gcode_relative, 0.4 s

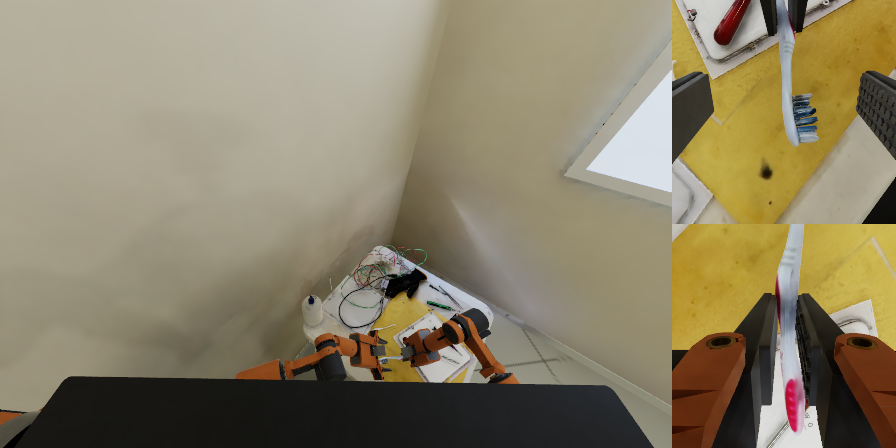R 306 -236 89, 11 11 -99, 97 18 13, 10. L 300 -167 109, 13 -61 -78, -99 -4 -13, 73. Base. Camera 56 -2 974, 72 1 -70, 2 -100 -1

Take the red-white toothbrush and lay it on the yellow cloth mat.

T1 G91 G1 X0.0 Y0.0 Z0.0 A0.0 B0.0 C0.0 S0.0
T2 G91 G1 X6.3 Y-4.8 Z-3.4 A-0.1 B-0.9 C-0.1 S56.3
